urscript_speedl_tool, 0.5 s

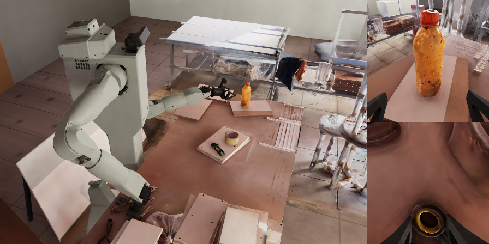R -255 1293 1049, -34 94 6, 22 1 98, 38. L 349 1146 2057, 92 21 33, 34 0 -94, 89. Camera 1307, 0 56 83, 100 0 0

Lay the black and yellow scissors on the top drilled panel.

speedl(in_tool([0.017, -0.008, -0.038, 0.02, 0.00, 0.00]), a=5) # right
rq_move(184) # right
speedl(in_tool([0.000, 0.000, 0.000, 0.00, 0.00, 0.00]), a=5) # left
rq_move(0) # left
